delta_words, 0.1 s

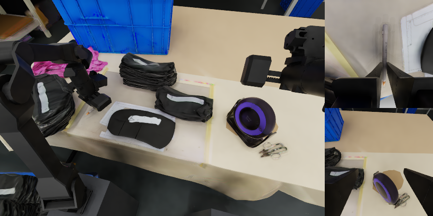R 274 267 287, 18 65 74, 97 -1 -23, 86. L -279 514 380, 0 100 -5, 80 -3 -60, 6. Camera 543, -1 81 58, 100 1 0

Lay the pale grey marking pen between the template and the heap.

R right 0 open 1 L down 5 tipaway 0 close 6
